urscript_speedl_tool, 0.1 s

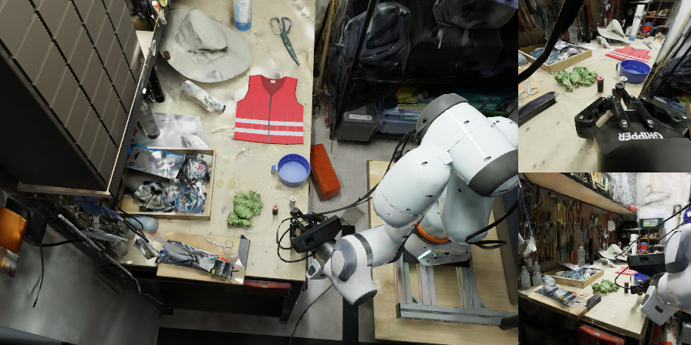R 111 1217 483, -45 38 81, 87 -4 50, 19. Camera 1265, 0 89 46, 100 0 0

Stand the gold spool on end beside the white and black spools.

speedl(in_tool([-0.013, -0.002, 0.008, 0.00, 0.00, 0.00]), a=5)
rq_move(254)
